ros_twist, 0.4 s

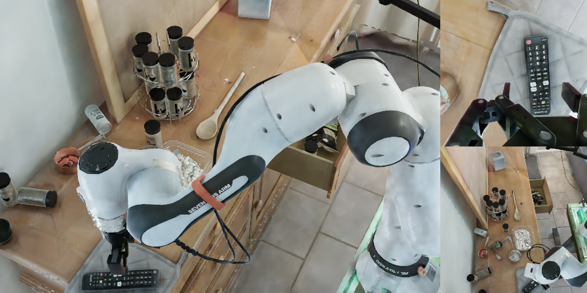R 497 373 397, -1 -1 -100, -46 89 0, 70. Camera 20 768 1462, 33 -55 -77, -85 -52 0

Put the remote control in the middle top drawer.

twist: {linear: {x: 0.009, y: 0.042, z: -0.140}, angular: {x: 0.00, y: 0.01, z: 0.20}}
gripper: {position: 0.070}
